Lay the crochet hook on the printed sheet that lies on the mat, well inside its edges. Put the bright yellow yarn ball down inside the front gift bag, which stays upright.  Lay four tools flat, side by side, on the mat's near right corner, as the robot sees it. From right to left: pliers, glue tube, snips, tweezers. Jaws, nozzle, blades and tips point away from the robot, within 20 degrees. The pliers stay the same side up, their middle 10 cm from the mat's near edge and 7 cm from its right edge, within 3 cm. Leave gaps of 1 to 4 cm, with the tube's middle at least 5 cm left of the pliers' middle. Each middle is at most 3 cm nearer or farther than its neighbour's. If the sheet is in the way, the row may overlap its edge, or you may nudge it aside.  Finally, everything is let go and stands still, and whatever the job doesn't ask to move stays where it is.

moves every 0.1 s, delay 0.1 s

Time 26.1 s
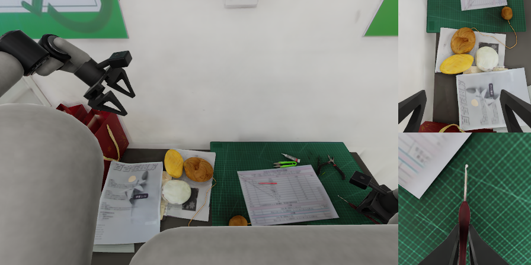C545 R624662316483596522575498566010e597592225 L449585361558582498496500400079e407544272

R498498500
R498498500
R499498500
hold
hold
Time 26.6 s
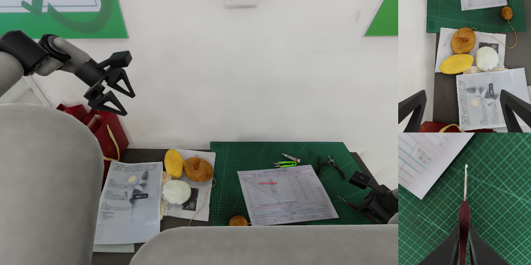C545 R624661316482596521575499566010e598592225 L449585361558582498496500400079e407544272

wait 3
R487499504500492500500
R474498508500484500500
R467497511500480500500
R469498510500480499500
R471497511500480499500
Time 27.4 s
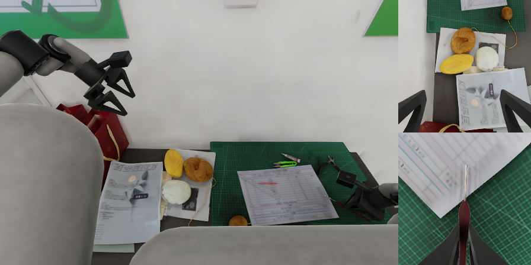C545 R613661318477596517560500580010e600590226 L449585361558582498496500400079e407544272

R471496512501480499500
R473495514501480498500
R472496513501480498500
R472495513501480498500
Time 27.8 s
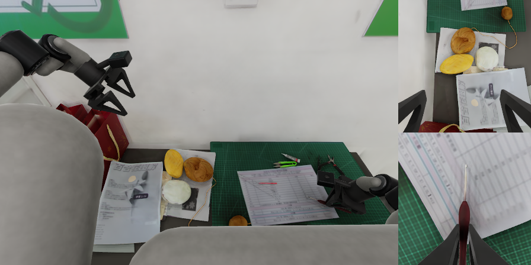C545 R600661322473596509536501593010e604587230 L449585361558582498496500400079e407544272

R473494514501480498500
R472494514502480499500
R474494514502481499500
R486496510501488498500
